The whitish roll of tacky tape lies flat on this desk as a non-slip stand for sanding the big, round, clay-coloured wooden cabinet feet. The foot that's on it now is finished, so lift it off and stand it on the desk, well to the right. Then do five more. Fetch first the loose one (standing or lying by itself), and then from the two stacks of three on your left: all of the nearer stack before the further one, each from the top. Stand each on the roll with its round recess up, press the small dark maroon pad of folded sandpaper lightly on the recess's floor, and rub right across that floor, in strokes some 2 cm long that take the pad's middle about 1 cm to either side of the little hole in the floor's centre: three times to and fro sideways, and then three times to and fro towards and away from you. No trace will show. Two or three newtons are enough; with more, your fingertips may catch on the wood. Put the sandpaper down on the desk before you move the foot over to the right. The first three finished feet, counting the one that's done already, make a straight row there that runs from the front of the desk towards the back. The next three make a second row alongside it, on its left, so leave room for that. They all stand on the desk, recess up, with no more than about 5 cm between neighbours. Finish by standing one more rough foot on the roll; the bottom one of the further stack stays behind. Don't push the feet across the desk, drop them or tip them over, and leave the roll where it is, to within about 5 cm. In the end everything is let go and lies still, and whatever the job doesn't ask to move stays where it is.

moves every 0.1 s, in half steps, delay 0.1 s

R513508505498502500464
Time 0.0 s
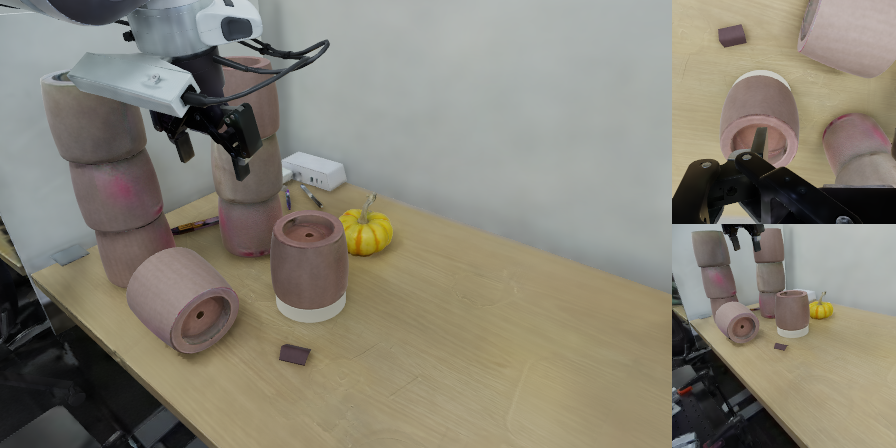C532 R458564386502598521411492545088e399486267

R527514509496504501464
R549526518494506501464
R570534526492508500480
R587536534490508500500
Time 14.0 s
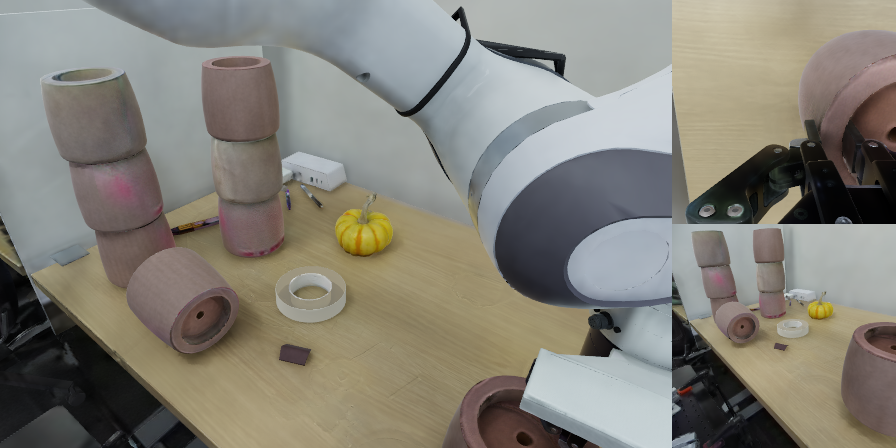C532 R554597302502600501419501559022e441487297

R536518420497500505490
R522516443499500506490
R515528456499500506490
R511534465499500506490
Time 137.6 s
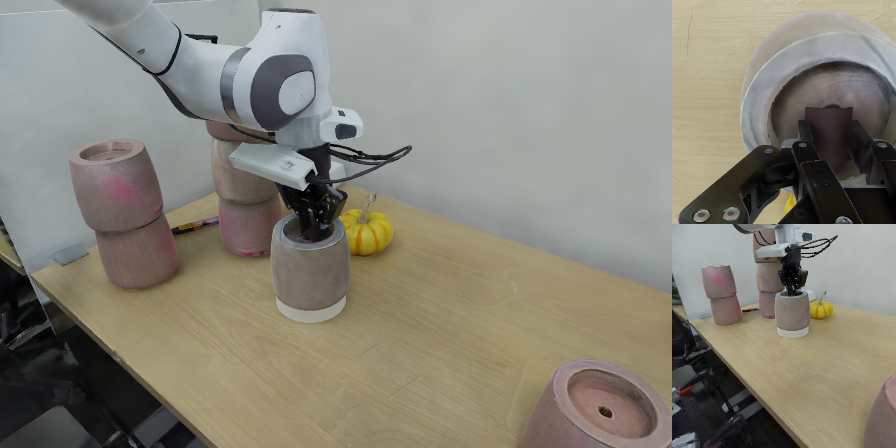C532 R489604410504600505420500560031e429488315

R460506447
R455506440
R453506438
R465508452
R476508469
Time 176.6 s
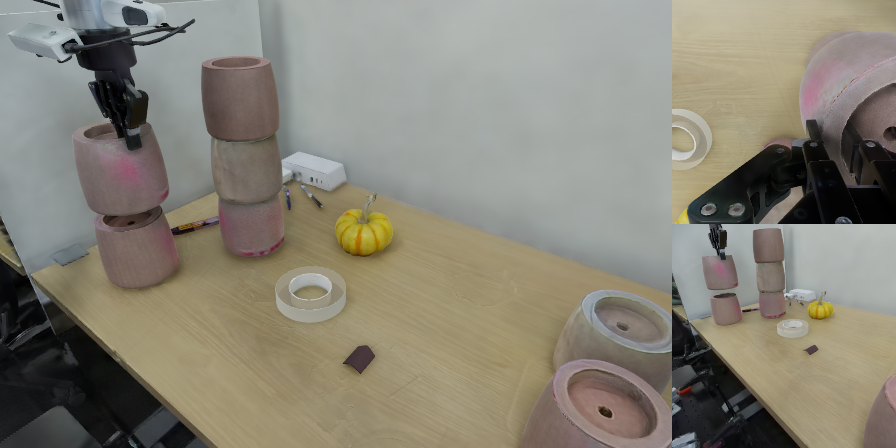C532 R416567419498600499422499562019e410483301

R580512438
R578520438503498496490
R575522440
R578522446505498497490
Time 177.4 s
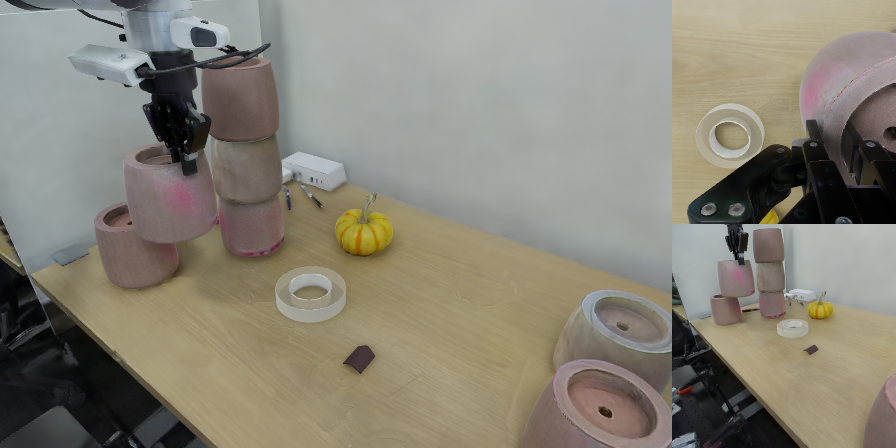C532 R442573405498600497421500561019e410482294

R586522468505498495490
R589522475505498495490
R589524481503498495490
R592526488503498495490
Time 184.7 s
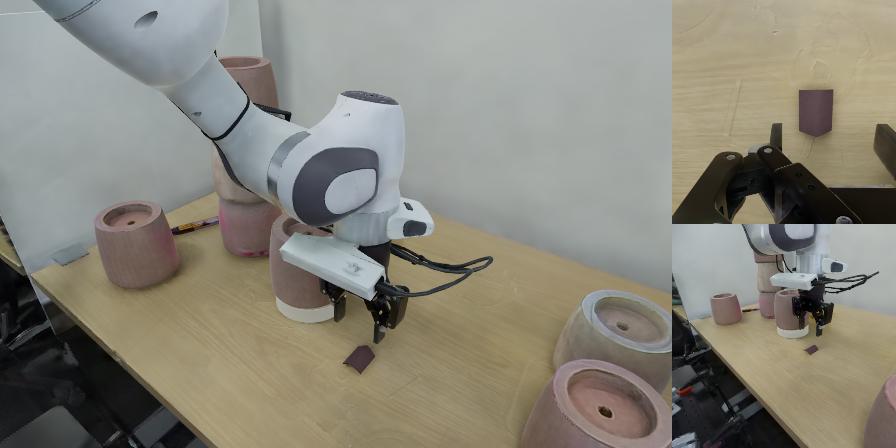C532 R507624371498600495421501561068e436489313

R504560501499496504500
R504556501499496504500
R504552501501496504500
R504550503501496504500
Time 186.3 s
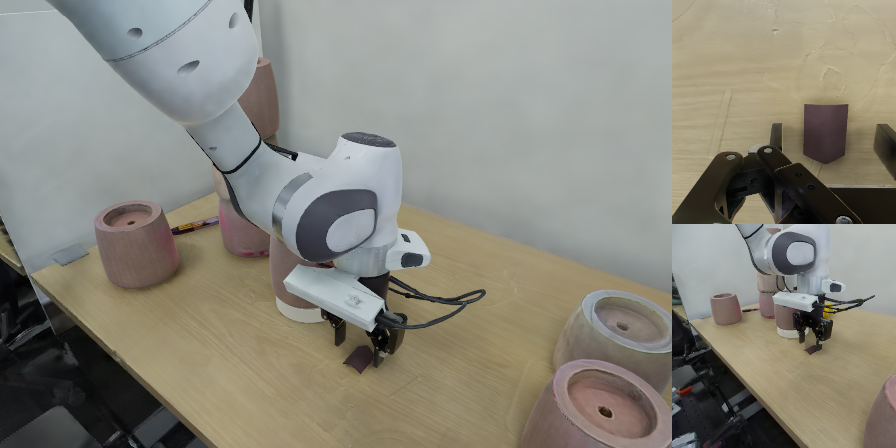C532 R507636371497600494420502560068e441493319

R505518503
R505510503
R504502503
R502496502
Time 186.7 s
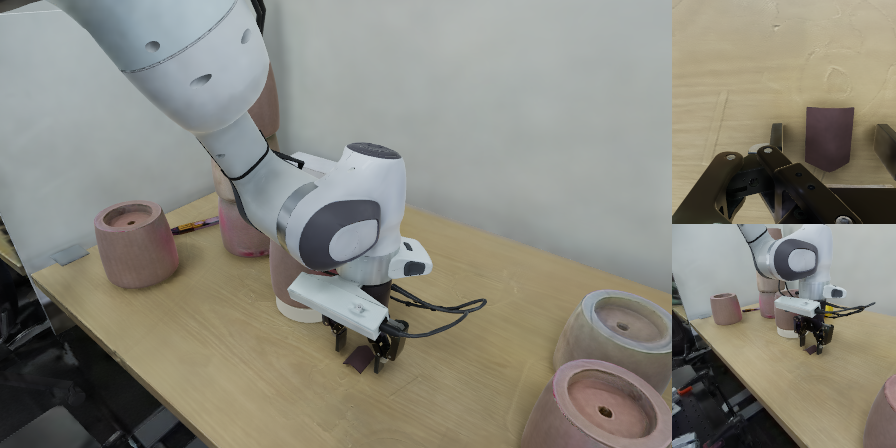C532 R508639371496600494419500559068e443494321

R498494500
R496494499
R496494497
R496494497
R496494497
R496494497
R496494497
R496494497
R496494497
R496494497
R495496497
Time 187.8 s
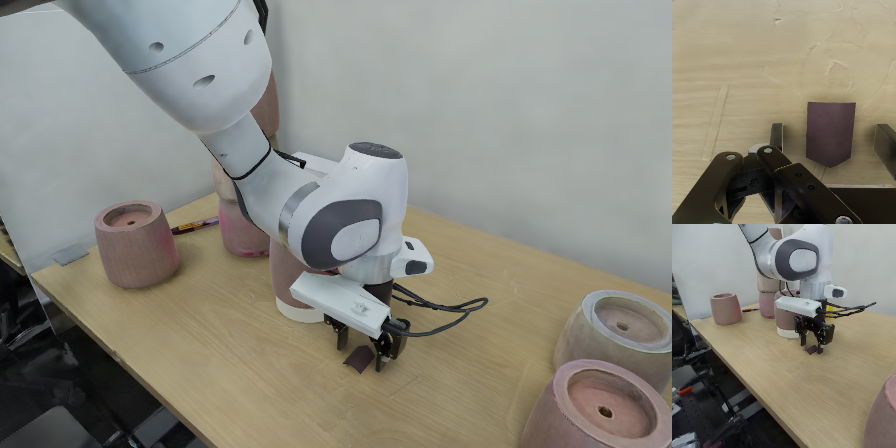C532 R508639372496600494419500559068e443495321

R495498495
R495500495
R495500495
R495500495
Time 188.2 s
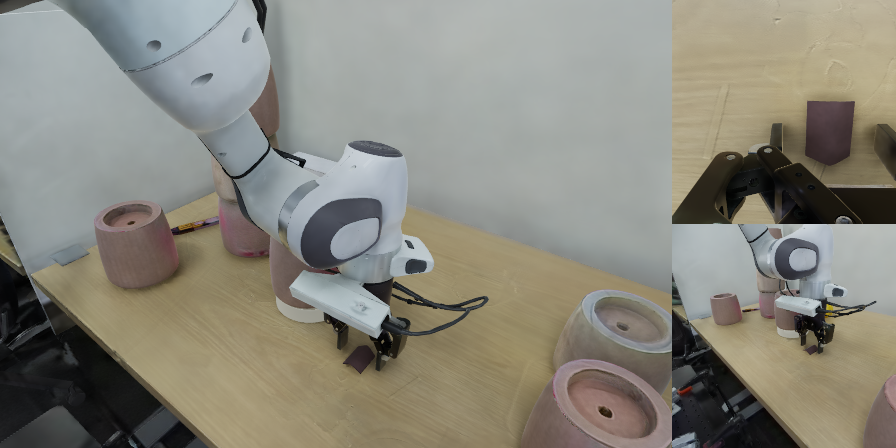C532 R508639372496600494419500559068e443494321

R496500497
hold
hold
R500502500
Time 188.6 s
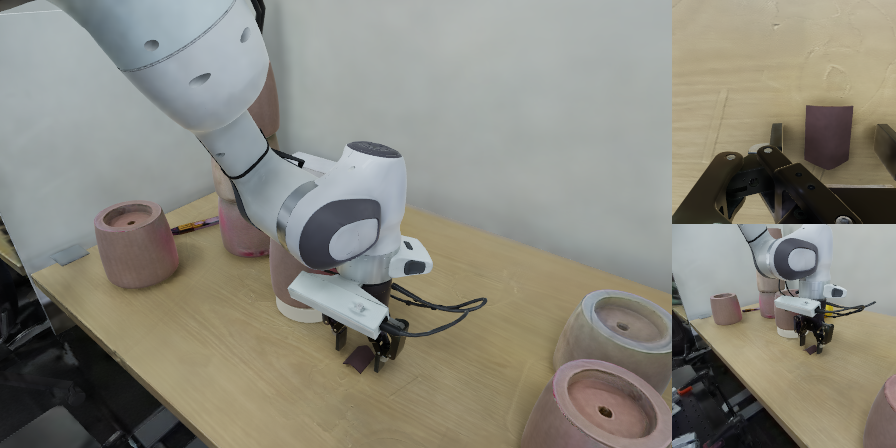C532 R508639371496600494419500559068e443494321

R500506500
R500510498500502500500
R500512500500502500484
R502514500500502500484
R504516501500502500476
R504518503500502500490
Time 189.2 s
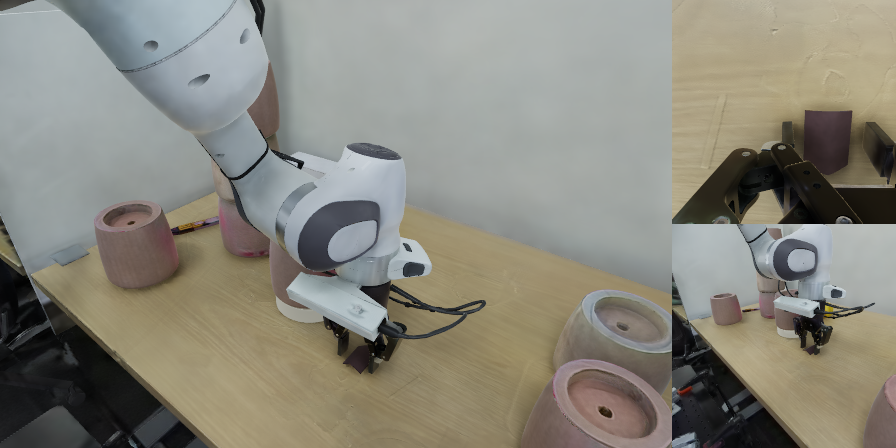C532 R507640370495600494420500559053e443494321

R505518503500500500488
R507516505500500498495
R507516505500500498492
R505516503
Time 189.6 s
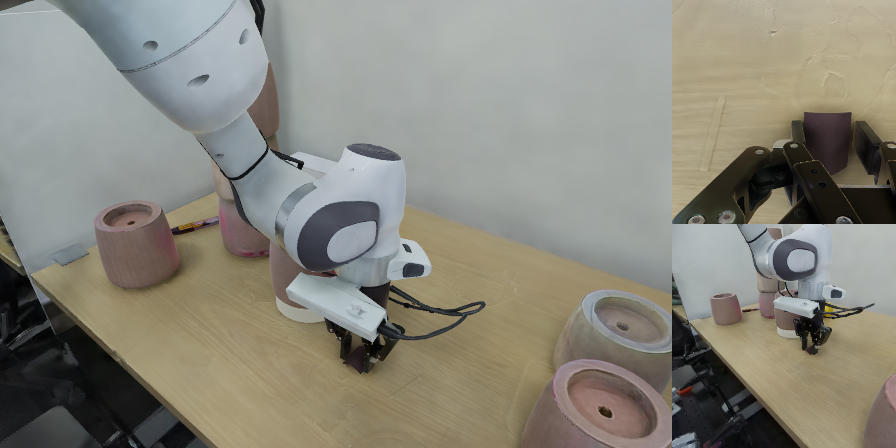C532 R507640370495600494420500560040e443494321

R507516504500500498490
R507518504500500498494
R507518504500500498464
R506512501500500500469
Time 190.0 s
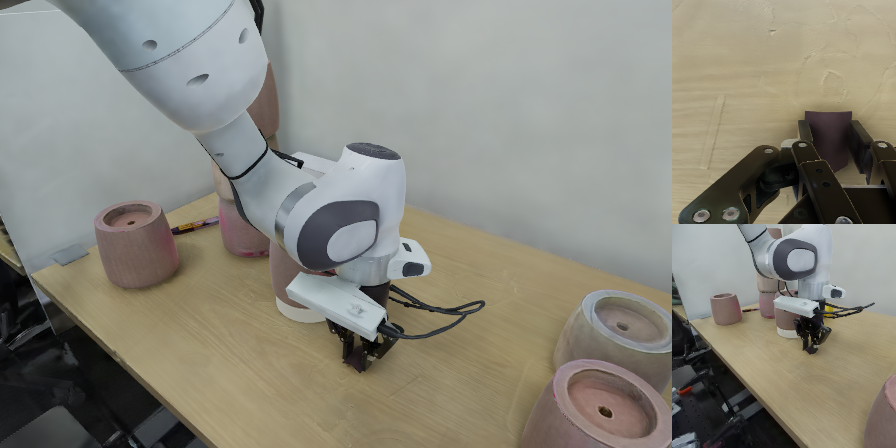C532 R507639371495600494420500560031e443494320

R508512502500500500469
R508512502500500500469
R508512502
R508512502
R508512502
R508512502
R500500500
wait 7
R500482500
R500462500
R500434500502500498490
R500406500
R500384498503500496490
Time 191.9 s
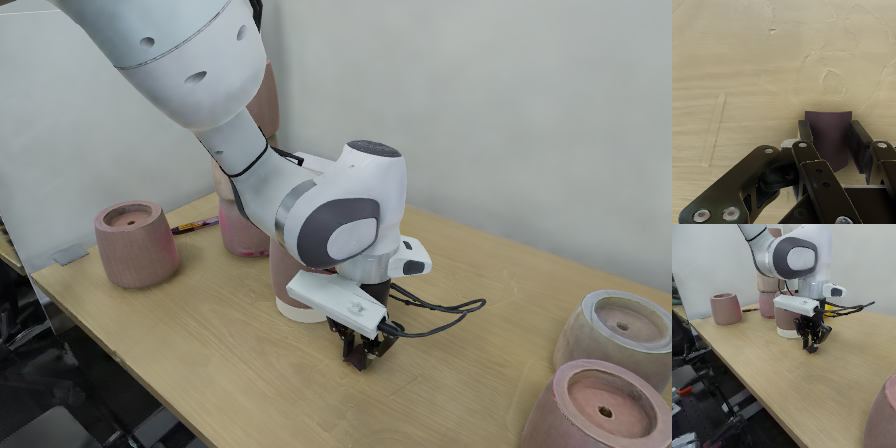C532 R507637371495600495420499560031e442493319

R499374496
R500372492503500496490
R498378487503500495490
R498382487501500494490
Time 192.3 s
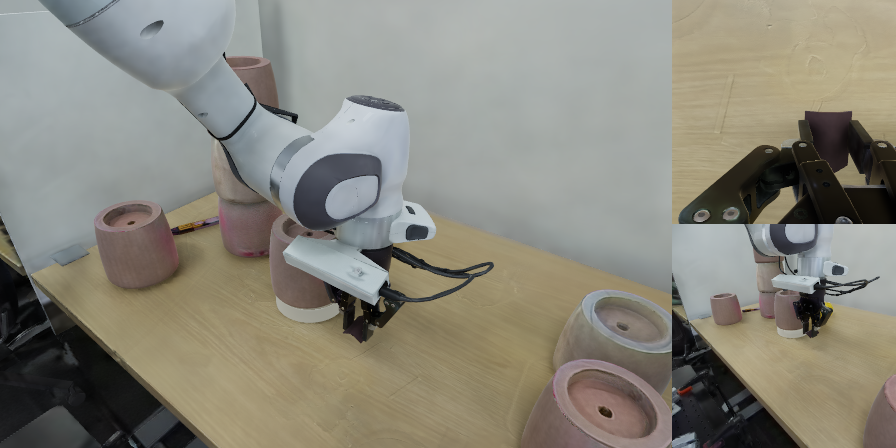C532 R507623373496600498420498560031e436488312

R496386489501500494490
R492390498499500494490
R488392508499500494490
R483400525497500493490
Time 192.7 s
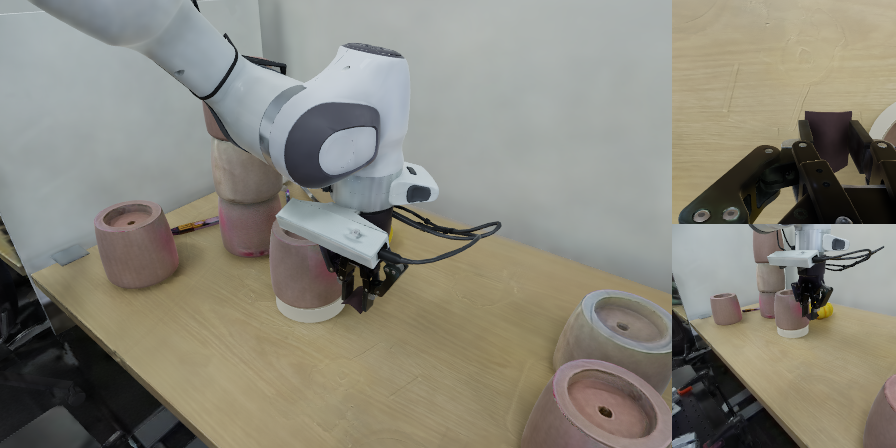C532 R506610373496600501420497560031e430485306

R476406540497500493490
R467420555498502491490
R463432562498502491490
R462444568498504491490
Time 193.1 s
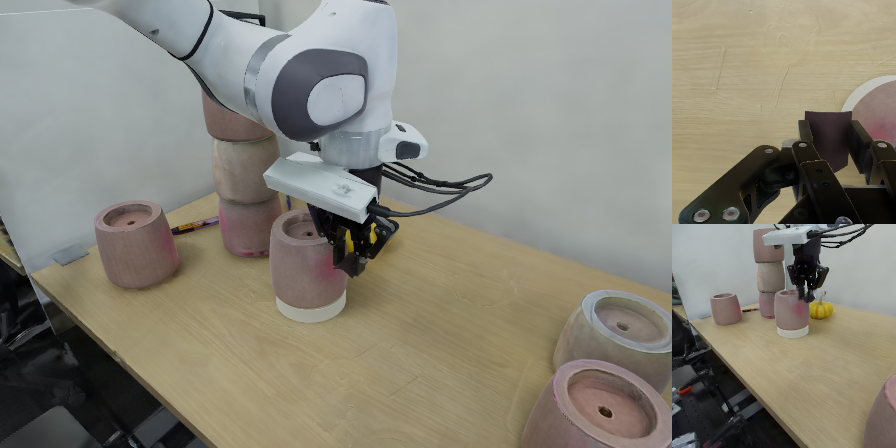C532 R502597380498600503419496558031e425484302

R462454570497504493490
R462460570497504493490
R463464572497504493490
R464470577497506493490
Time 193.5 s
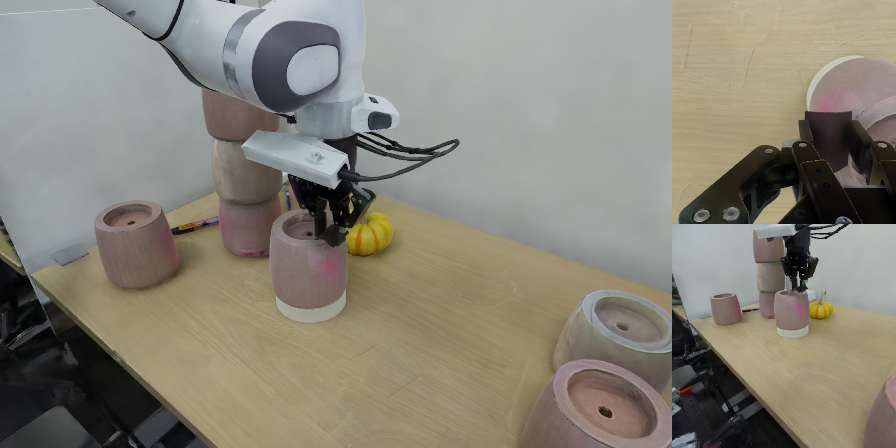C532 R495592392499600506418496557031e423484303

R466478579497506493490
R470498578497506493490
R478514571495506493490
R491518553495504493490
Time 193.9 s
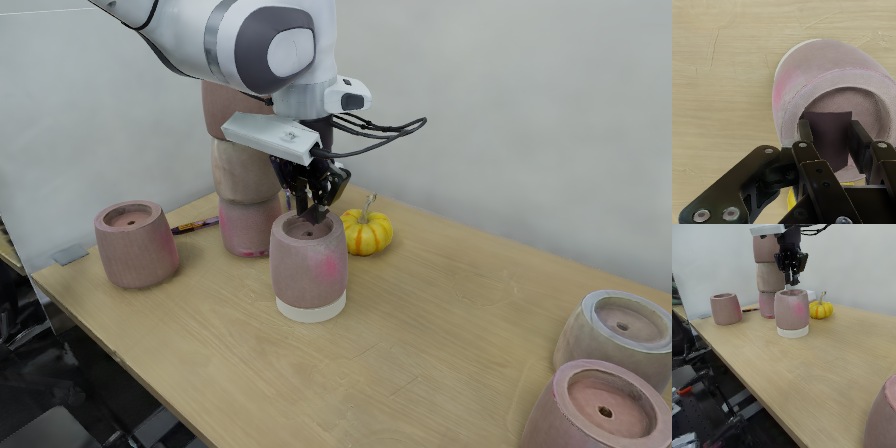C532 R488590402500600507418496558031e423484305

R507528538496504491490
R516532524498504491490
R517532516498506491490
R516522511498506491490
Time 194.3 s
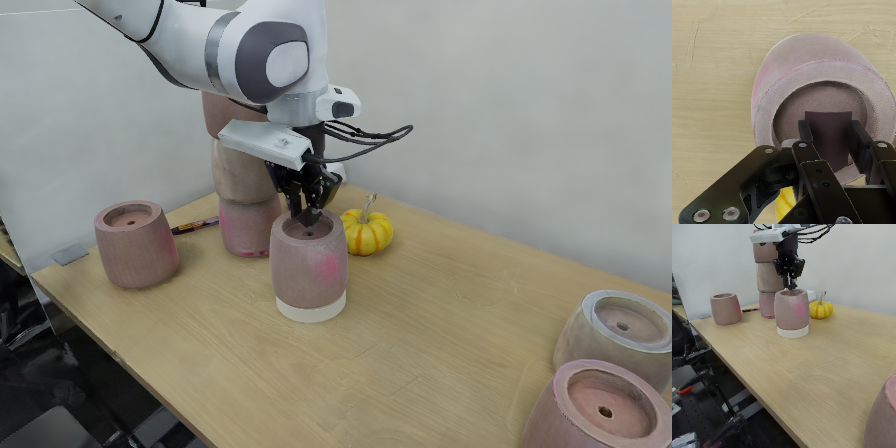C532 R486595407500600506418496557031e425485309

R513520509498506491490
R511516506498504491490
R511514506498504491490
R509516504498504491490
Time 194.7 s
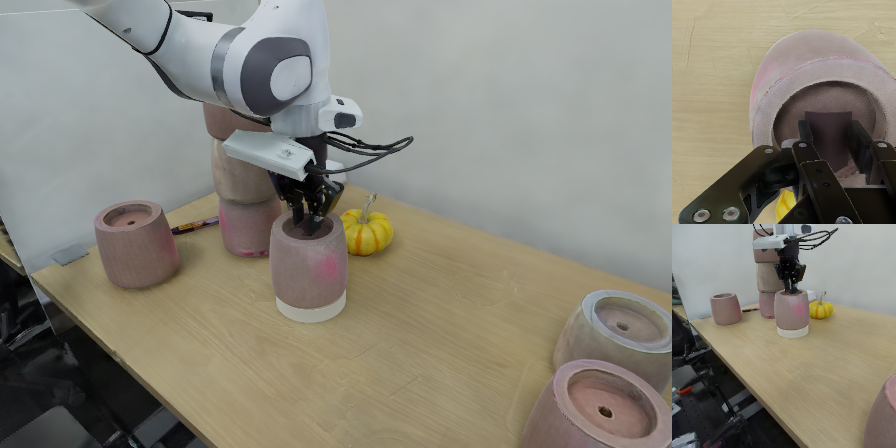C532 R487599407500600506418497558031e426486311

R509512504498504491490
R509512504500504492490
R507514504500504492490
R507510504500504492490
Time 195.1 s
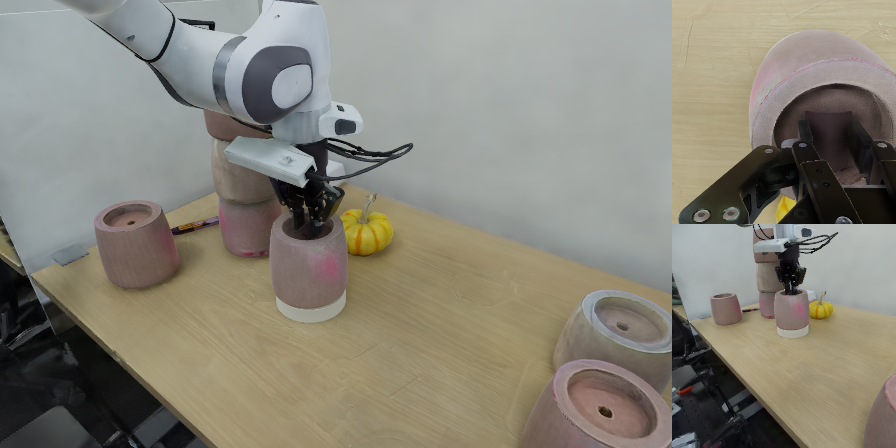C532 R487601408500600506418497558031e427486312

R507506504497504493490
R507500504497504493490
R507498505497504493490
R509496506498504491490
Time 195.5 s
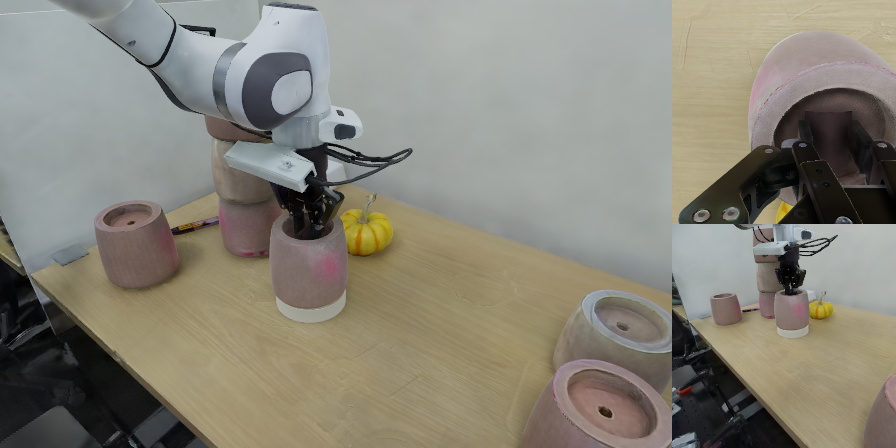C532 R487603407500600506418497558031e427486313

R509496506498504491490
R507496505499504494490
R505496505
R505498503
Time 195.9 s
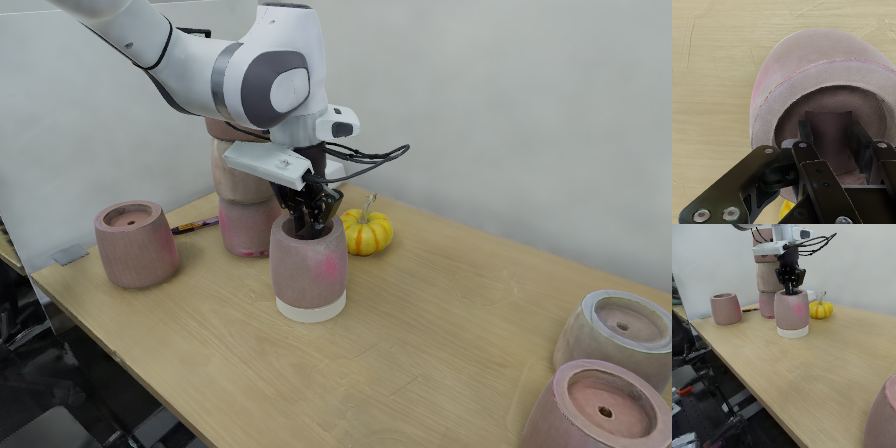C532 R487602408503600506419499559031e427486313

R506498501
R506498501
hold
hold
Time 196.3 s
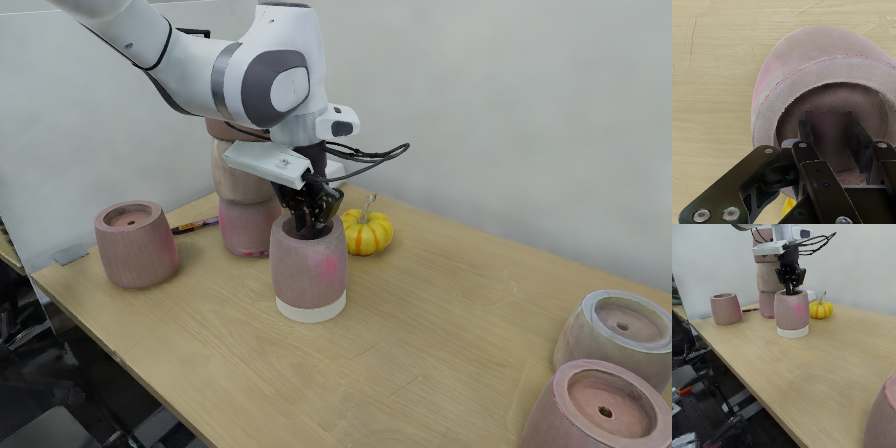C532 R488602408504600506419500559031e427486313

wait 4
R500504500
R500508500
R500510500
R500512500
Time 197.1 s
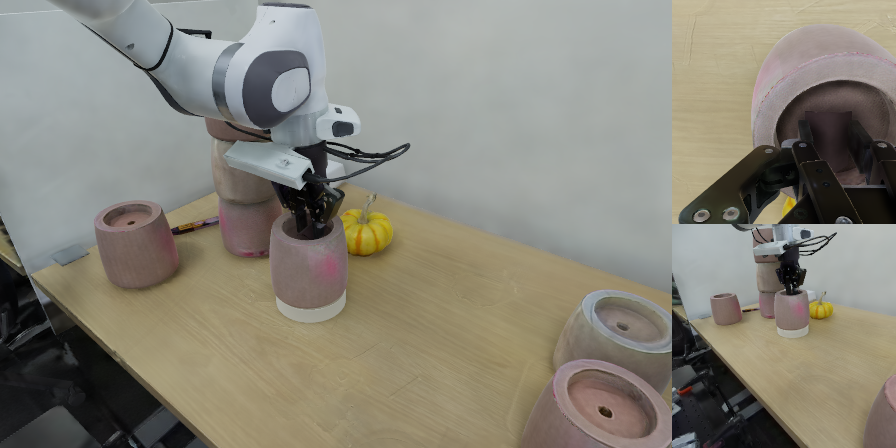C532 R488602408504600506419500559031e427487313

R500510500
R495508503
R489508504
R478506508
R467506512
R463506511
R463506511
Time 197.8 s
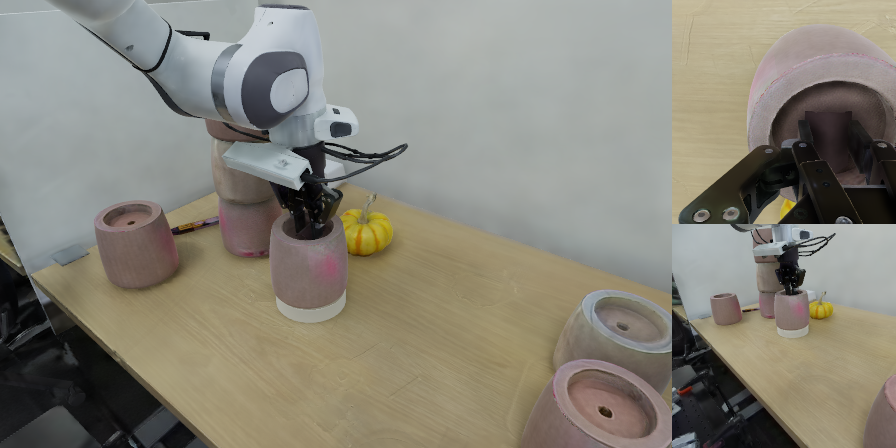C532 R487603409504600505419500559031e427487314

R475506501
R487506493
R504506480
R518510471
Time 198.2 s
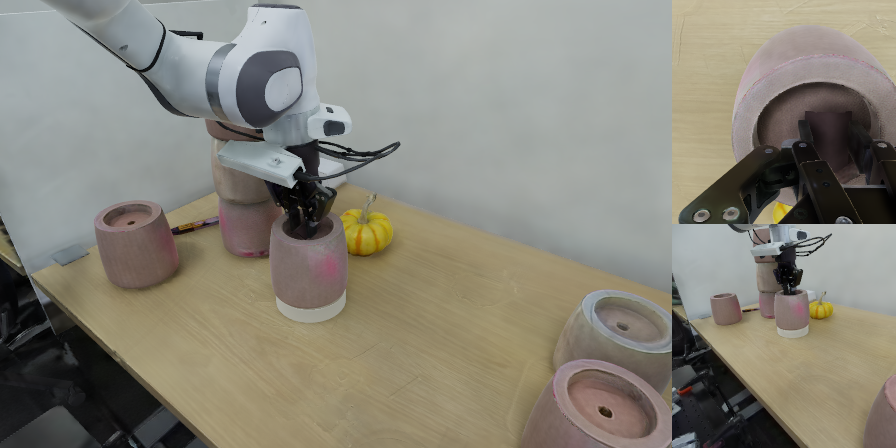C532 R485603410504600505419500559031e427487314

R532512462
R542516453
R540516453
R535516456
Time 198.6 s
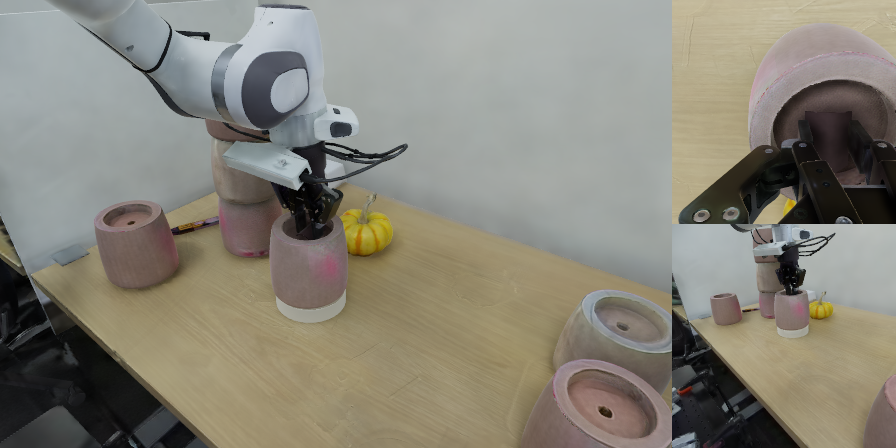C532 R488603408505600505420500561031e427487313

R516516469
R502514478
R488512487
R476510497
R464510505
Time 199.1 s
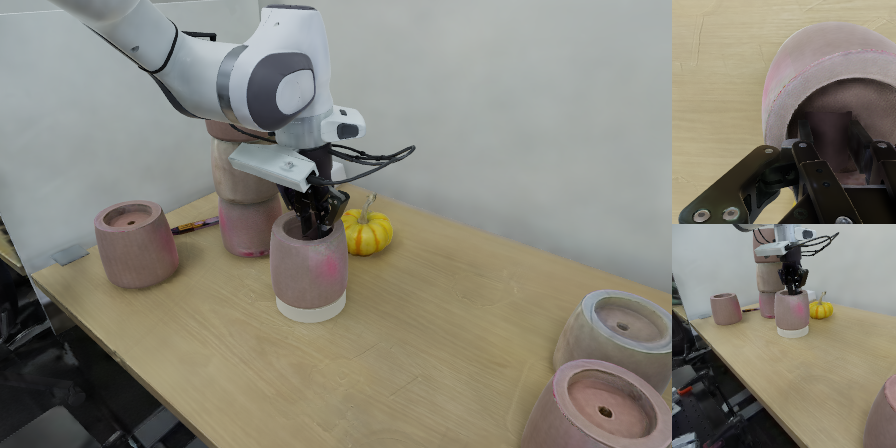C532 R490603407505600505420501561031e427487313

R453510513
R450510517
R452510515
R466508506
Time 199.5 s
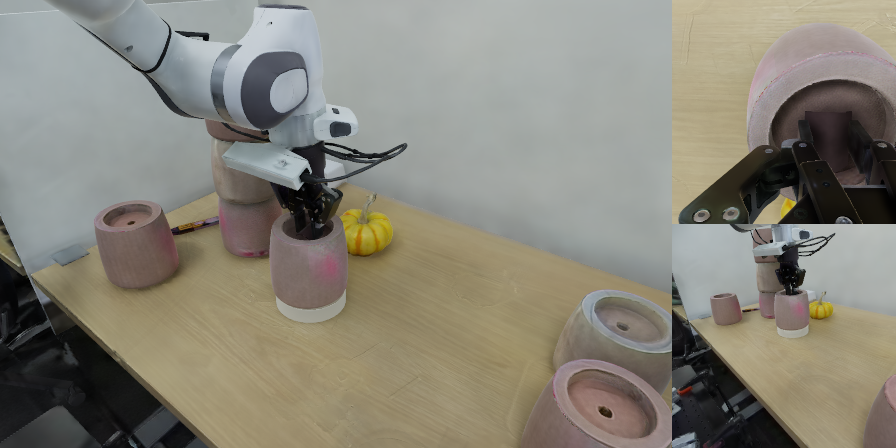C532 R487603409505600505419500559031e427487314

R482506496
R502506482
R516504473
R528504463
R540502453
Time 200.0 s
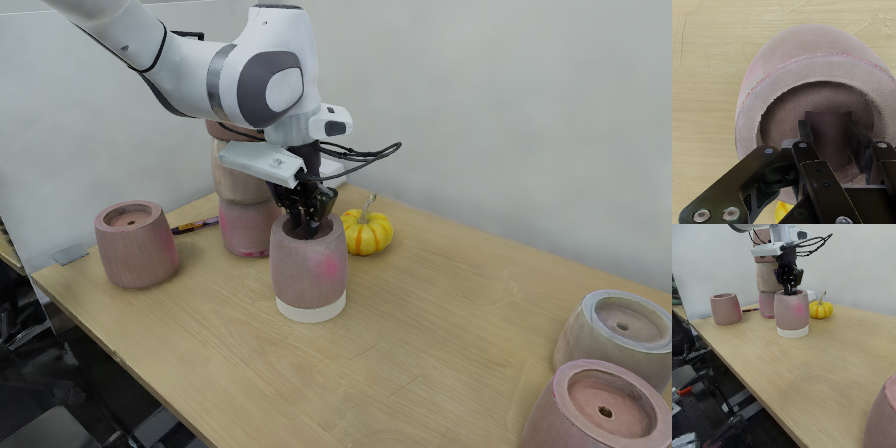C532 R486603410505600505420500559031e427487314

R540500453
R534500454
R517498467
R500498478
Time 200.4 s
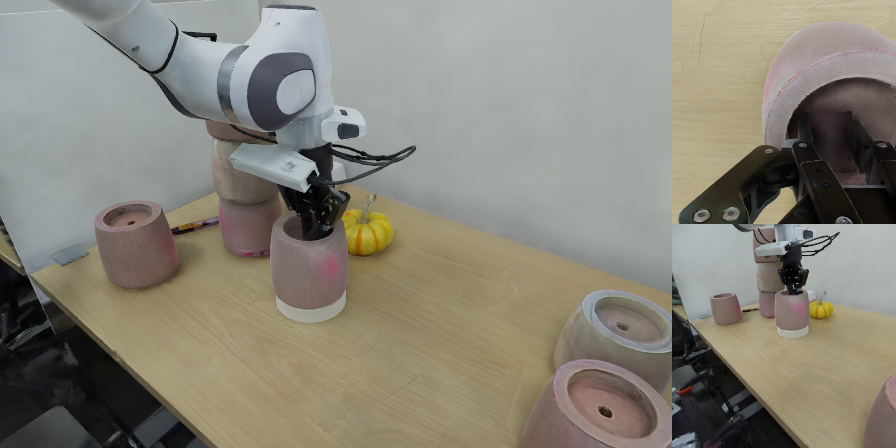C532 R490603407505600505421501561031e428487313

R486500487
R474500497
R462500505
R453504513
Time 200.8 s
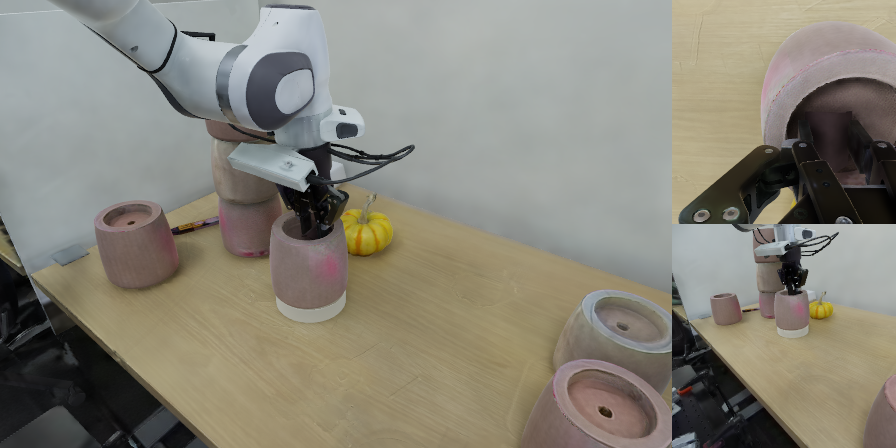C532 R489603407505600505420501560031e427487313

R450504515
R453504513
R469504504
R485504493
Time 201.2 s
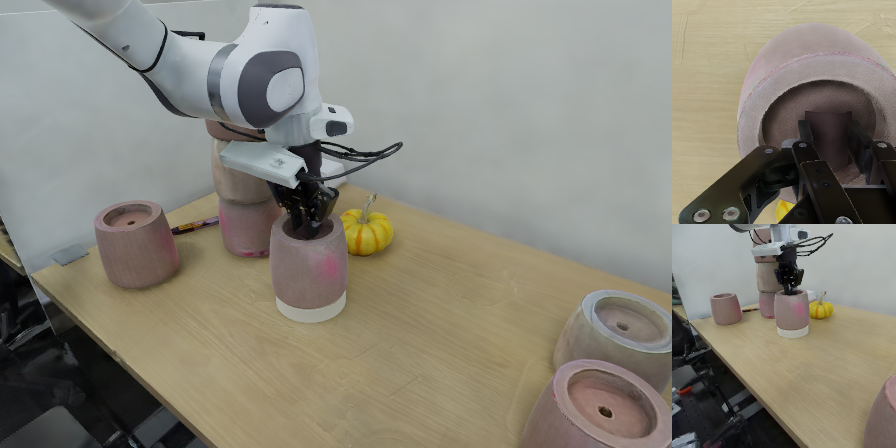C532 R485603410505600506419500559031e427487314

R504504480
R518508469
R533510460
R542510453
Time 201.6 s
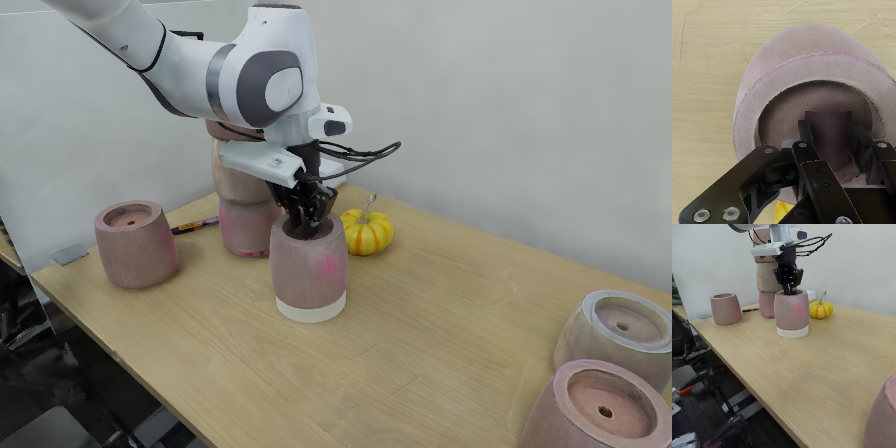C532 R485603410505600506419500559031e427487314

R538512454
R531512457
R514510468
R500510480
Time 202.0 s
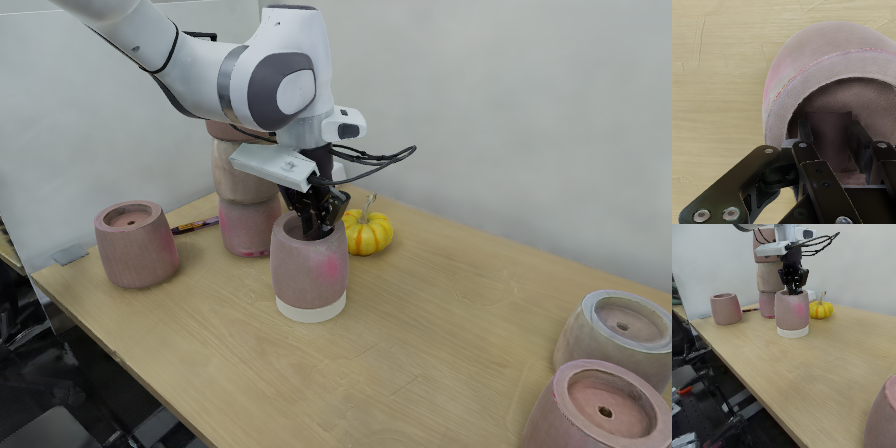C532 R490603407505600505421501561031e427487313

R486510489
R474510499
R462510507
R452512515
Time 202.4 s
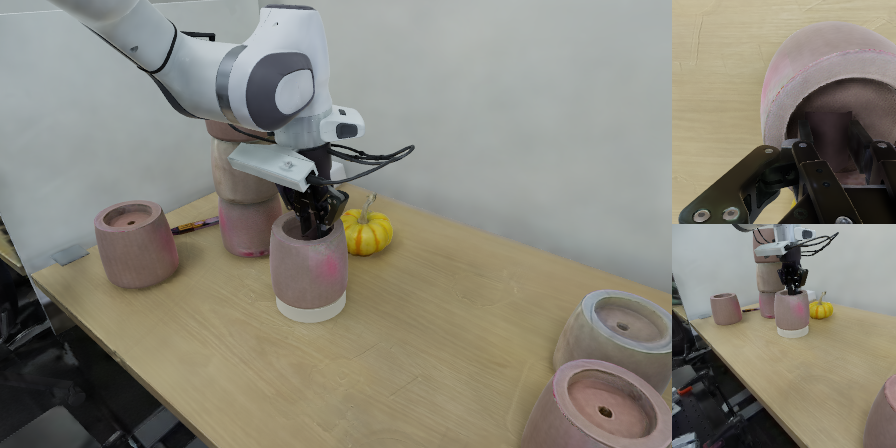C532 R489603407505600505420501560031e427487313

R452516517
R454516515
R470516506
R484514497
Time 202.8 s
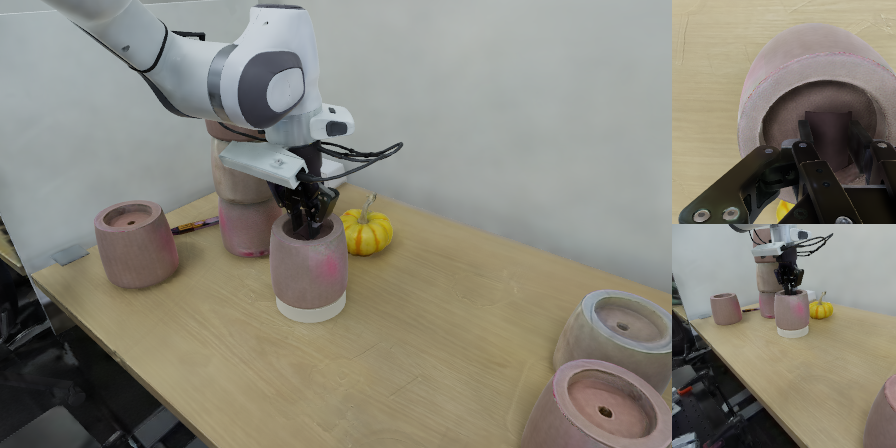C532 R485603410505600506419500559031e427487314

R498514487
R505514485
R510514482
R514514478
R514514478
R519514475
R522514474
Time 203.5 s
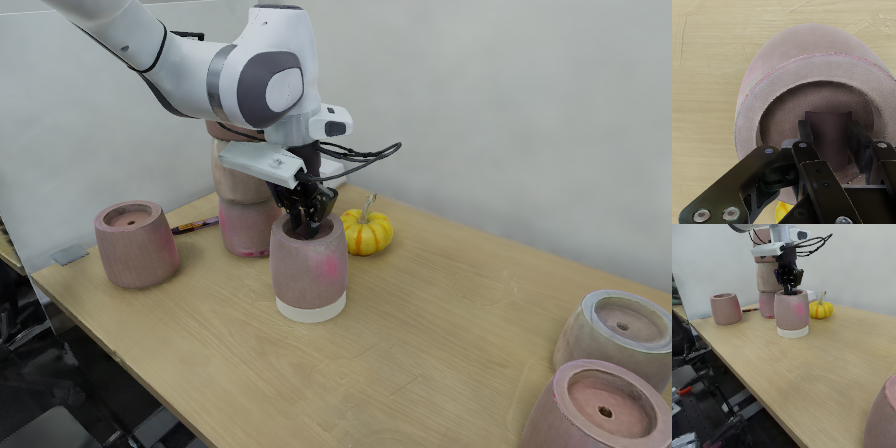C532 R486603410505600505420500559031e427487314

R522514474
R519514475
R514514478
R510514480
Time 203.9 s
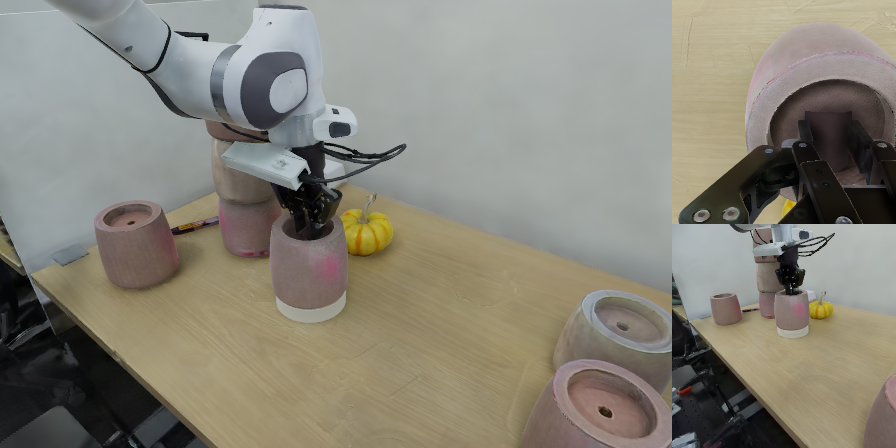C532 R487603409505600505420500561031e427487314

R508514481
R500500500500500500490
R500500500
hold
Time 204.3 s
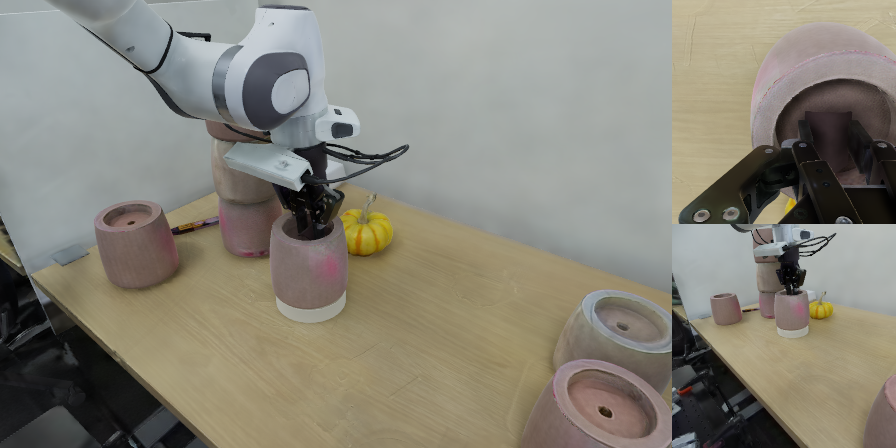C532 R488603408505600505420501560031e427487313

hold
hold
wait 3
R501500504
R502500509
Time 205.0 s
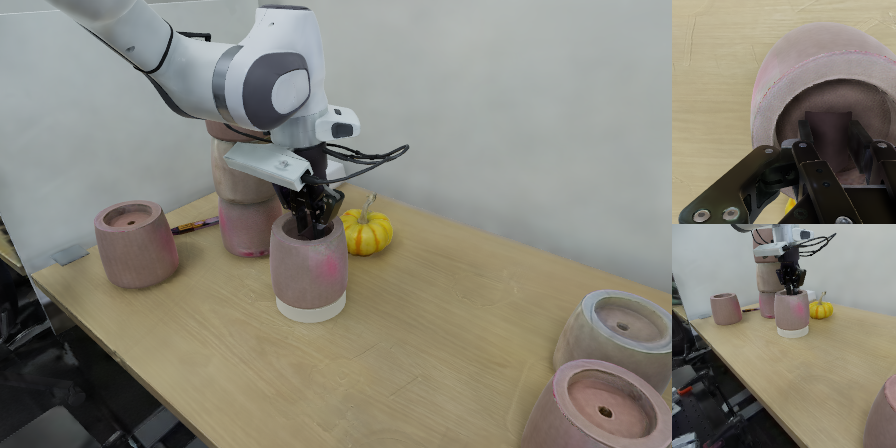C532 R488603408505600505420500560031e427487313

R507500516
R512500523
R515498527
R515500527
